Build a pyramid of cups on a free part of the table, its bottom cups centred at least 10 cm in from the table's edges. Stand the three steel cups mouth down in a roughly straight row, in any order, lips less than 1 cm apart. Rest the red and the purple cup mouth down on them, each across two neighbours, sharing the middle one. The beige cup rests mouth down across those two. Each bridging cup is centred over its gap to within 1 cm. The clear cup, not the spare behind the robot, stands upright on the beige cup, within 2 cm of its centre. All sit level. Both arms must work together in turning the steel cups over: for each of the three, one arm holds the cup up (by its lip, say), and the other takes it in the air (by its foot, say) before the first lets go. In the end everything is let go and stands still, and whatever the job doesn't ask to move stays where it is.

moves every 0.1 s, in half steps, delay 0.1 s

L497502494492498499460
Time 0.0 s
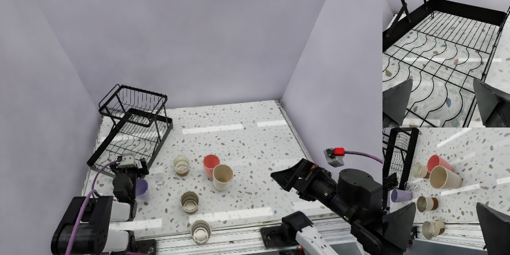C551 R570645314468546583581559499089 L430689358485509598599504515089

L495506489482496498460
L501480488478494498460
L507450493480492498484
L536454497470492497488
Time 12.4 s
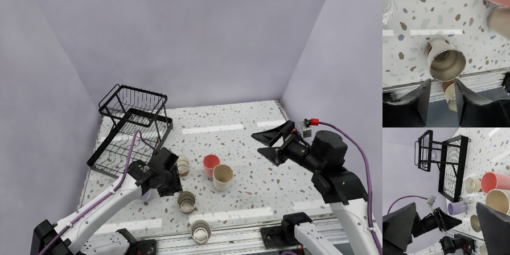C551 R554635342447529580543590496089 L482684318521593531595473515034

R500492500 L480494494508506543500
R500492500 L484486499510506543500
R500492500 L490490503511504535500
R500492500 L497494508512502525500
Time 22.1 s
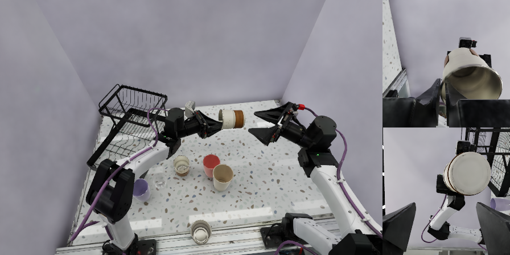C551 R551627358424499565501600503089 L530643368591507541505400505007

L500448502515496487494
L498452502513496487494
L498452502513496487494
L498456500513496489494
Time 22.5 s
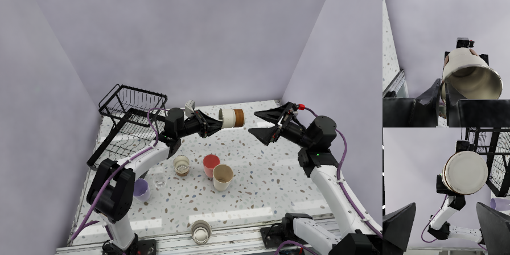C551 R551627358424499565501600503089 L530641369591504541503400504007

L500462500513498491494
L498470498509498495494
L500478496506500497494
L500484496
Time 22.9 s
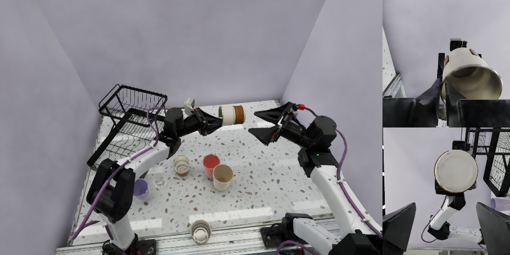C551 R551627358424499565501600503089 L530639369591500542500400500007

L500486496
L500488496
L498488496
L498488496
L498490496
L498490498
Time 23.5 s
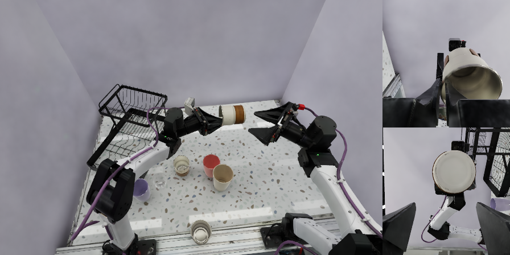C551 R551627358424499565501600503089 L530637369591499542499400499007

L500496500
hold
hold
hold
hold
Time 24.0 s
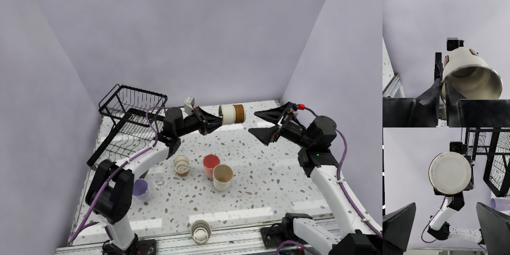C551 R551627358424499565501600503089 L530636369591498542499400498007

hold
L500506500
L500506500
L500506500
R488500523502506498500 L500506502
R476498540502510498500 L500506500
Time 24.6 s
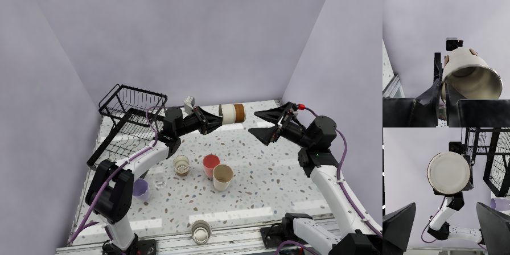C551 R551627358424499565501600503089 L530636369591498542499400498007

R476498546502512498500 L500504500
R472496548502508498500
R478484542504508498500
R475474536508506499500
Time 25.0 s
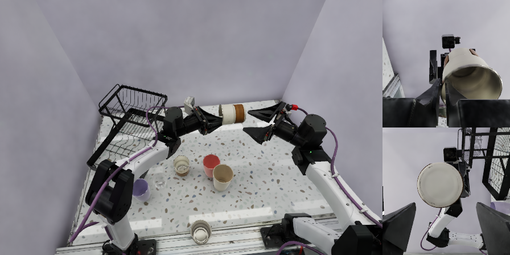C551 R547630363425501567500600498089 L530636369591499542499400498007

R475470528510502499500
R478470522510500499500
R482472520510500499500
R480472518508500499500
